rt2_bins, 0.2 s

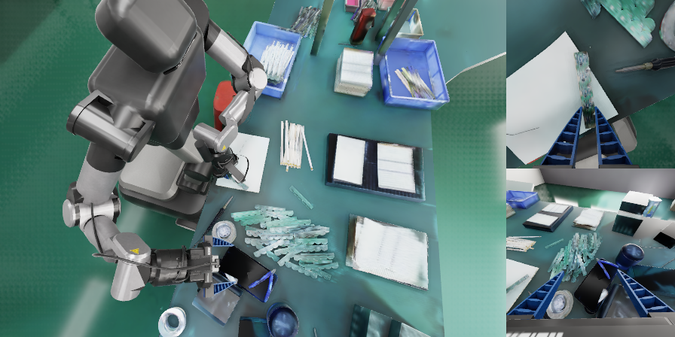R 335 -415 254, 75 30 -59, 39 -92 2, 101. L 191 -75 46, 19 -9 -98, -43 -90 -1, 22. Camera 404 -400 1038, -11 36 -93, 95 30 0

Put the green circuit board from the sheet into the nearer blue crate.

0 128 128 128 128 128 128 0 128 128 127 128 128 128 255
